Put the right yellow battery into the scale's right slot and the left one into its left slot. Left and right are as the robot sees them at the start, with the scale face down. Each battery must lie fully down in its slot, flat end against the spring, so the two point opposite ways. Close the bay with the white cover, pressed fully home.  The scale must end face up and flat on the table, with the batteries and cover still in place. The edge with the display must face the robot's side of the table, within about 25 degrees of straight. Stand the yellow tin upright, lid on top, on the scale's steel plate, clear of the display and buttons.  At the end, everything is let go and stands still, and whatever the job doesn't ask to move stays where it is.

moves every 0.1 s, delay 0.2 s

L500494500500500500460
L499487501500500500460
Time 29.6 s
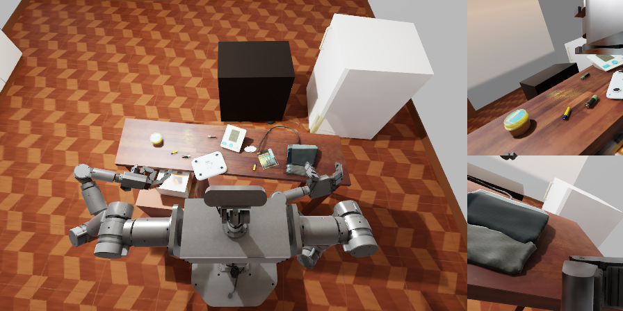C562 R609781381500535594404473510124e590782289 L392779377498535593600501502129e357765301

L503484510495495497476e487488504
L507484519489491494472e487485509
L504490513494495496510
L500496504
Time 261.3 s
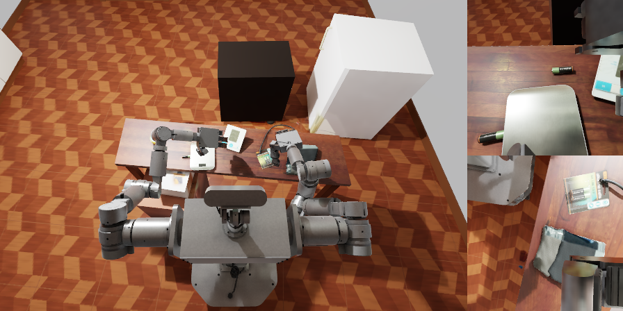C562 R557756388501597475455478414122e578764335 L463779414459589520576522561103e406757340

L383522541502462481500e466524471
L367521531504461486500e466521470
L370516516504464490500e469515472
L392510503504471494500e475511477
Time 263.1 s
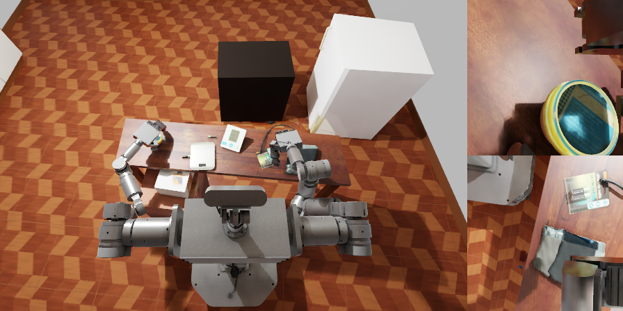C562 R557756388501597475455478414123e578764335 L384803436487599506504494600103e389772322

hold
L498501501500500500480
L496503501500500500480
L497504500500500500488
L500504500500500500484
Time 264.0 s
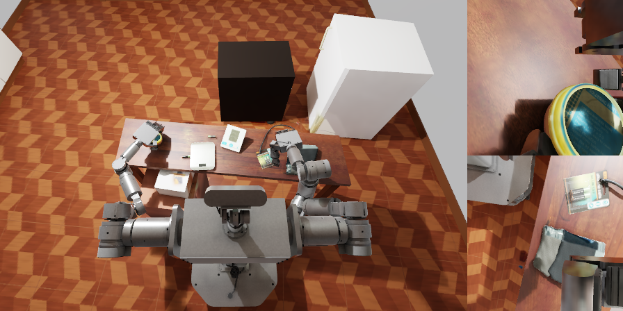C562 R557756388501597475455478414123e578764335 L382804436487599507503494600055e388771322

L500499500
L500498500500500500505
L500493500500500500505
L500488500
L513476496
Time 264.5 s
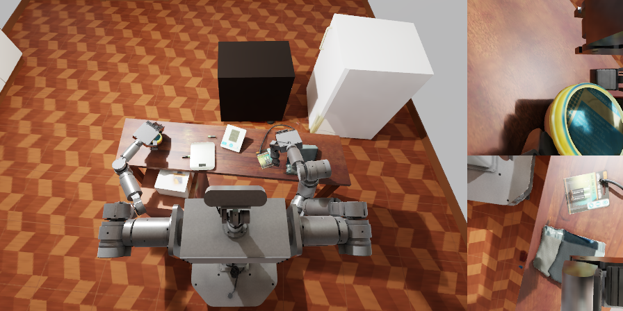C562 R557756388501597475455478414123e578764335 L382804436487599506503494600054e389771322

L526467491
L520479492
L510493496
L507497497
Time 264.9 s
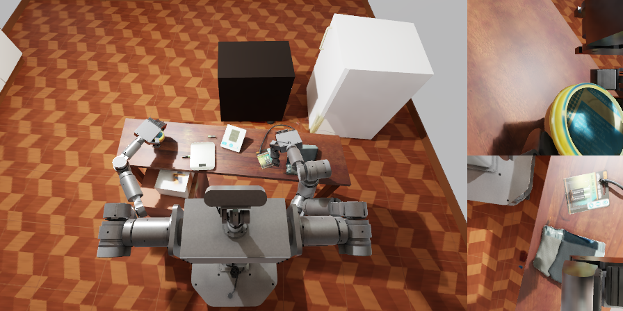C562 R557756388501597475455478414123e578764335 L390793434487599507504494600054e390773319

L506496498
L506496498
L506497498
L505497498
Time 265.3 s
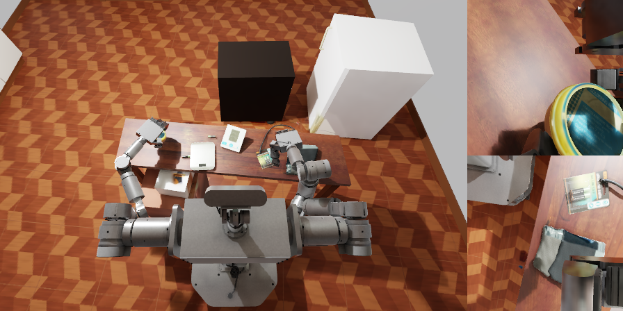C562 R557756388501597475455478414123e578764335 L392792433487599506504494600054e391774318

L504498498
L503498499
L504498499
L504498499
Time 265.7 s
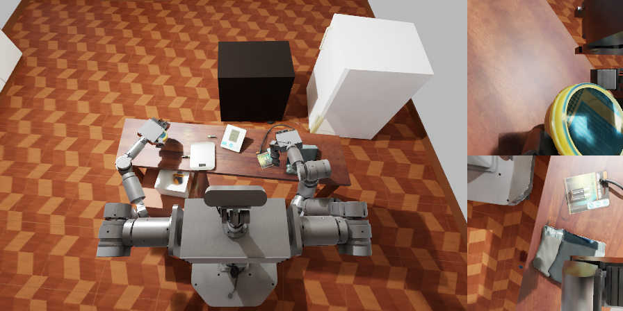C562 R557756388501597475455478414123e578764335 L395791432487599506504494600054e392775317

L503498499
L502498499
L502498499
L502499499
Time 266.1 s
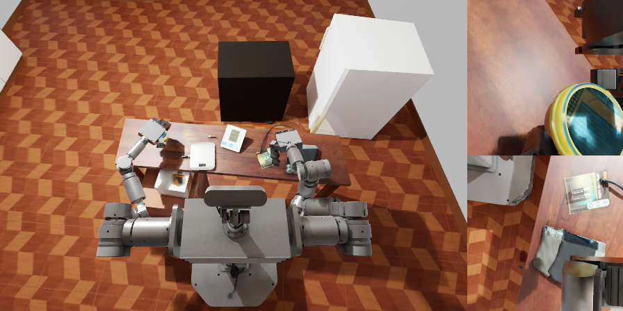C562 R557756388501597475455478414123e578764335 L396790432487599506504494600054e393775316

L502499499
L502498499
L502498500
L502499500
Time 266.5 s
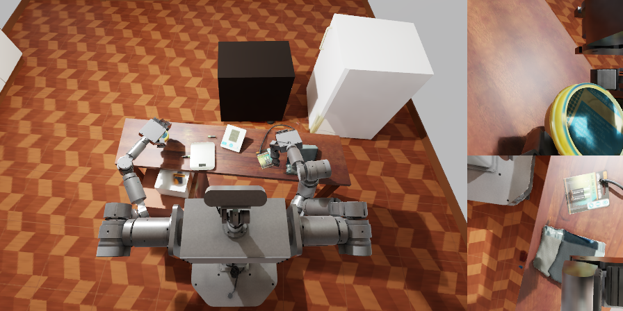C562 R557756388501597475455478414123e578764335 L397789431487599506504494600054e393775316

L502499499
L502499499
L502499499
L502499499
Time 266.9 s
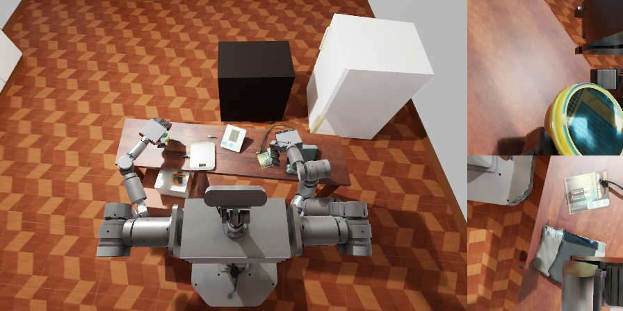C562 R557756388501597475455478414123e578764335 L398789431487599506504494600054e393775316

L502498500
L501498500
hold
hold
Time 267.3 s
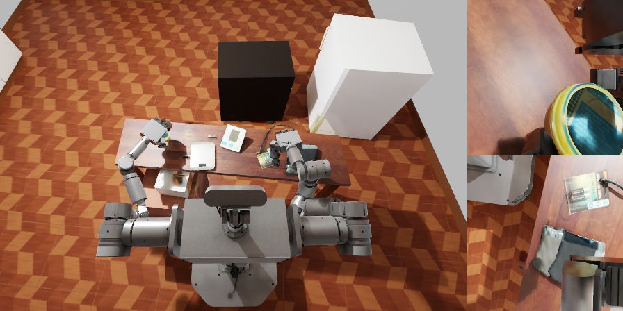C562 R557756388501597475455478414123e578764335 L398789431487599506504494600054e394775316

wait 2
L517507495499502500500e506502496
L558521483497507501500e524507484
L599527468497512501500e542510472
L615517458500514500500e550508464
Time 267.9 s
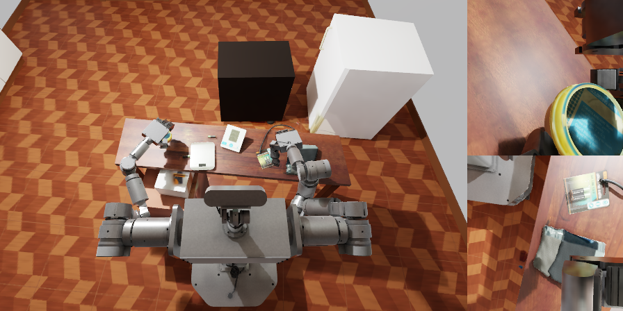C562 R557756388501597475455478414123e578764335 L409792428486599505508496600054e400776312

L602501460502511498500e546503466
L565493473502506498500e531499478
L523496490e512499492
L503500499
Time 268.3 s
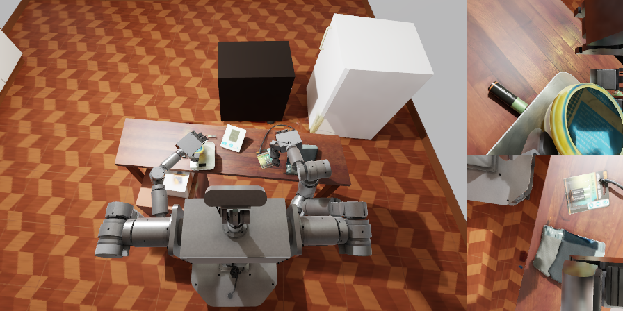C562 R557756388501597475455478414123e578764335 L451795413489599509524494597054e415779301

hold
hold
hold
hold
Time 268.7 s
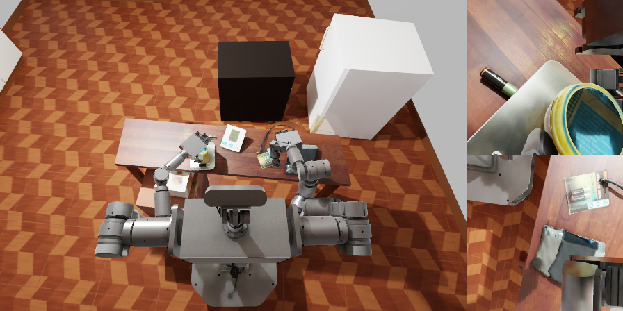C562 R557756388501597475455478414123e578764335 L452794413489599509524494597054e417778300

L500502500
L500503500
L500502500
L500502500
L500502500
L500502500
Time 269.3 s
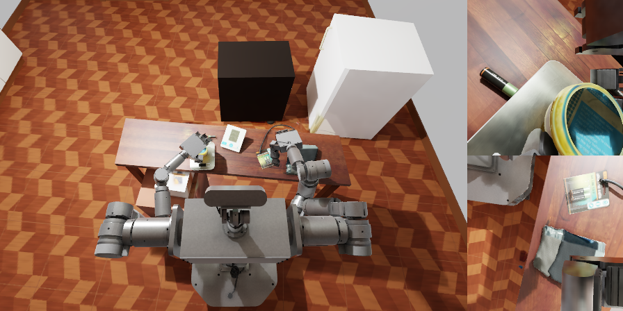C562 R557756388501597475455478414123e578764335 L452795413488599509524494597054e417778300

L500502500
L500502500
L500502500
L500502500
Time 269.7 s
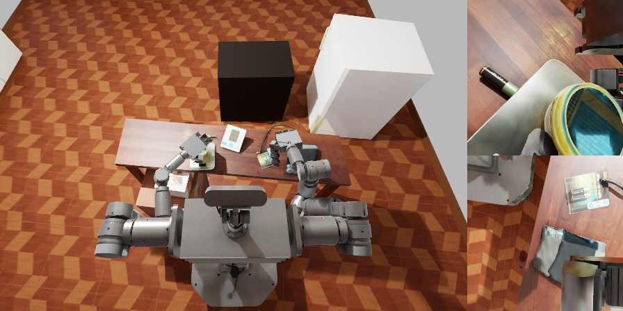C562 R557756388501597475455478414123e578764335 L452796413488599509524494597054e417778299

L500503499
L500502499
L500502500
L500502500
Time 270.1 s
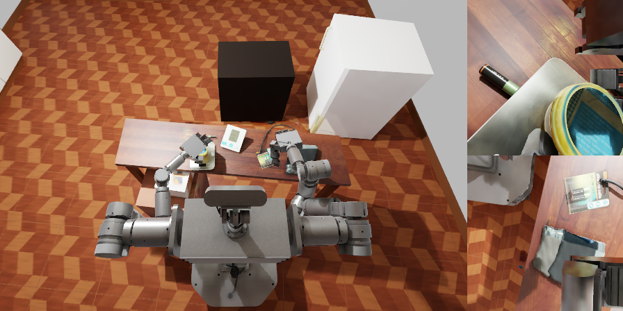C562 R557756388501597475455478414123e578764335 L452797413488599509524494597054e417779299

L501502500
L501502500
L500502500
L500502500
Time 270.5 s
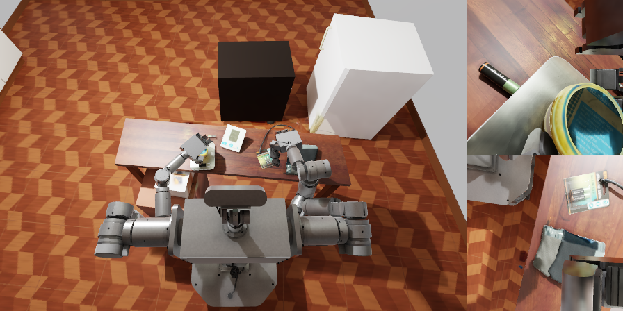C562 R557756388501597475455478414123e578764335 L452798413488599509524494597054e417779299

hold
L500502500
L500502500
L500502500
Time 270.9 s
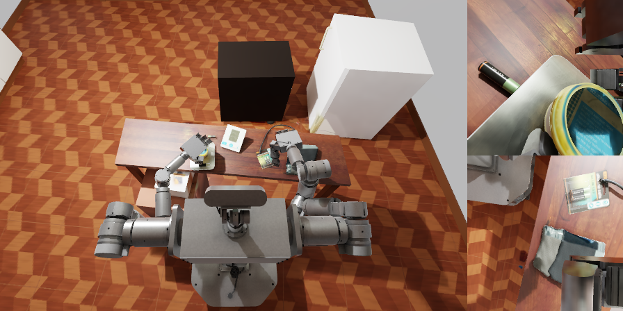C562 R557756388501597475455478414123e578764335 L452799413488599509524494597054e417779299

hold
L500501500
L500502500
L500502500
